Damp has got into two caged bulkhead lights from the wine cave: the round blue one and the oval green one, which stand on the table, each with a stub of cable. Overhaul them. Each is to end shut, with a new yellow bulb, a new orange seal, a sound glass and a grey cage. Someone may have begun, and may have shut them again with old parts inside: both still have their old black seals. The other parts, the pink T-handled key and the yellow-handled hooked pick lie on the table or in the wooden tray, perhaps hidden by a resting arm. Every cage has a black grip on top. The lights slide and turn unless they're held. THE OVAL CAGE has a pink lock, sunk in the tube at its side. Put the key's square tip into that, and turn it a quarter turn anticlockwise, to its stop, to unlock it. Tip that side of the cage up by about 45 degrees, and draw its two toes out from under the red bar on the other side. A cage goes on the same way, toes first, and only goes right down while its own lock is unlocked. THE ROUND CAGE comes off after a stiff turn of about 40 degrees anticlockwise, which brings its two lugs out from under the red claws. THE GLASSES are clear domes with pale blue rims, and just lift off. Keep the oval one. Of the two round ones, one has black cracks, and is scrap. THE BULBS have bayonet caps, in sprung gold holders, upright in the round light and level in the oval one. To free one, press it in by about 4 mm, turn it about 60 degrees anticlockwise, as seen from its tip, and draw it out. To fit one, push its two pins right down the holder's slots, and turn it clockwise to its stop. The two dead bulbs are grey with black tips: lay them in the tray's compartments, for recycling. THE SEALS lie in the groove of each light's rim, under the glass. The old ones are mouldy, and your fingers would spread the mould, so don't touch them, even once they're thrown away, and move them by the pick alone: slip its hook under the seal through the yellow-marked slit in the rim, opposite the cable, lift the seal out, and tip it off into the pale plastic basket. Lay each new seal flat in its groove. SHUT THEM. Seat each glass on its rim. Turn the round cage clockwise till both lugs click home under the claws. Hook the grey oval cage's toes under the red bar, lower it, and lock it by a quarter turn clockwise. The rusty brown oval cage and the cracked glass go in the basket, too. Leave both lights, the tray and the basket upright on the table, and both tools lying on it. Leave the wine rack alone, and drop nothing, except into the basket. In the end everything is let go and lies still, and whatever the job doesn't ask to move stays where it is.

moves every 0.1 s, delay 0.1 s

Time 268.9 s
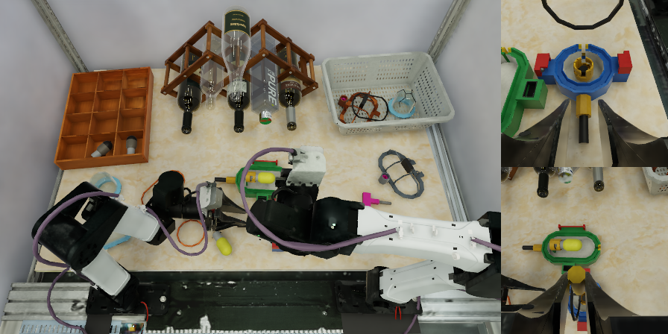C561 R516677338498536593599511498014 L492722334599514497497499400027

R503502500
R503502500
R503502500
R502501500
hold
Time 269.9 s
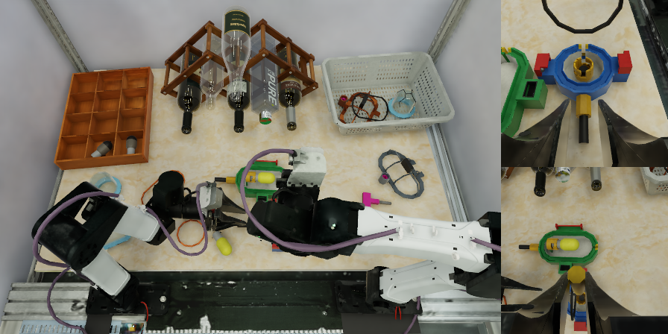C561 R517677338498536593600510498014 L492722334599514497497499400027

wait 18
R510494509 L494501500498497504500
R520488519501499500490 L488502501496493508500
R524485523 L484503501494491511500
R525482526500496503490 L481508502493490513500
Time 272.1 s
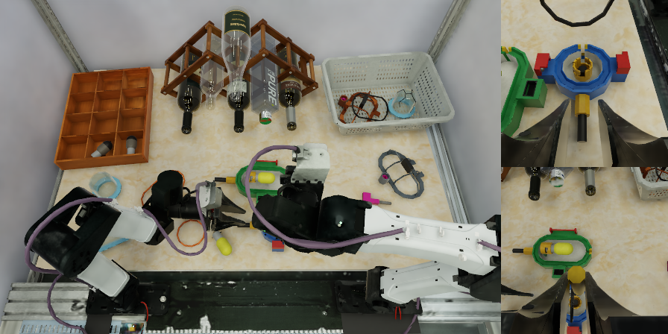C561 R522676341501534594600507496014 L491720334599515499499499400027

R518482526499493503490 L479517501490489516500
R514485528499490502490 L477521503489488518500
R504490521498489501490 L481518504491490515500
R502490521499488502490 L482514505492490514500
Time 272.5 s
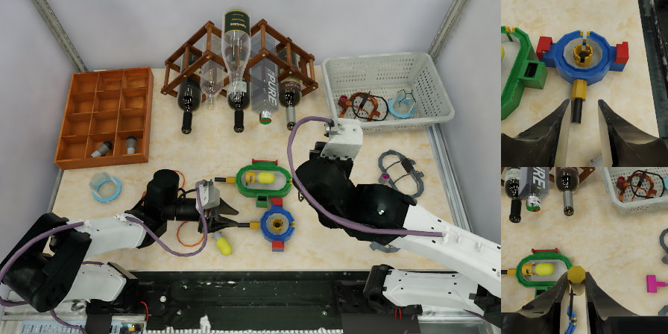C561 R534670350504533594599508492014 L487720333597526505507494400027

R502490523499487502490 L481514506492489514500
R508487528500487504490 L479513505492488515500
R505487523501489505490 L482509506495490512500
R502485523503486505490 L482508506495490513500
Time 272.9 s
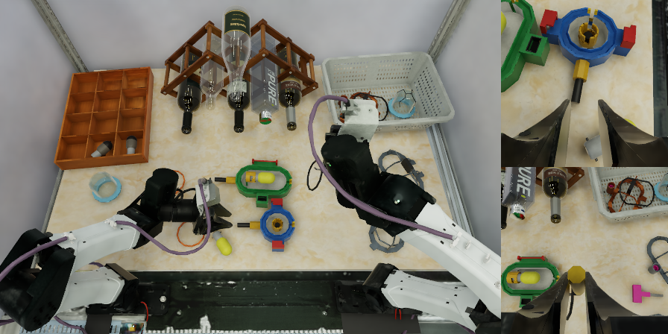C561 R543668357505536593600506493014 L482722333593536511516489402027

R501484526503485506490 L480510506494490514500
R508482532504485506490 L479509506493489515500
R504482528505487506490 L482507506495491512500
R499480529506485506490 L481508504494491513500
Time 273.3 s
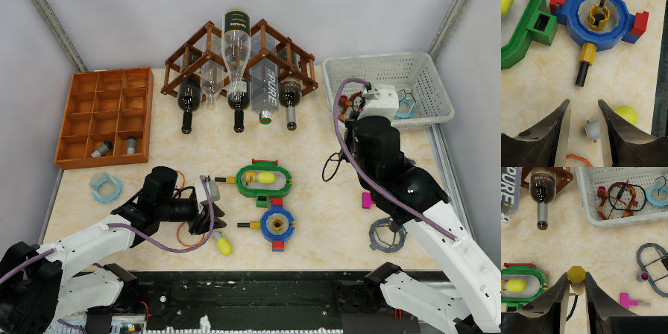C561 R553668363504539592600506493014 L478723333587546516524487404027

R498478532507484506490 L479508504494490513500
R506477537508485507490 L478507505494489514500
R504475532509487507490 L481505505495491512500
R502473532510485506490 L481505504494491512500
